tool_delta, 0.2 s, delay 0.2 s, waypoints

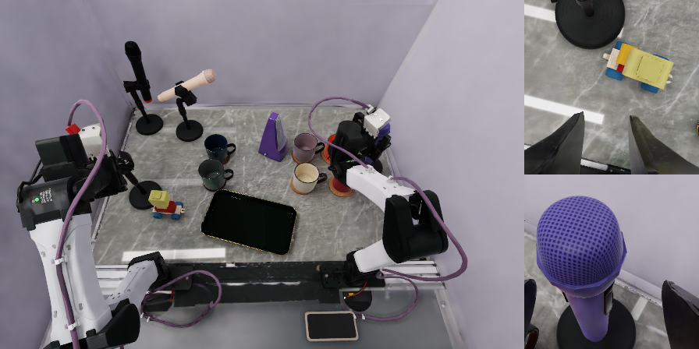R 388 617 517, 86 2 51, 51 -7 -86, 80. L -357 558 308, -18 72 67, 96 -1 27, 30. Camera 858, 2 86 51, 100 -2 0

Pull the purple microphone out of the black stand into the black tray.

R505492509504501502501 L500500500501500500501
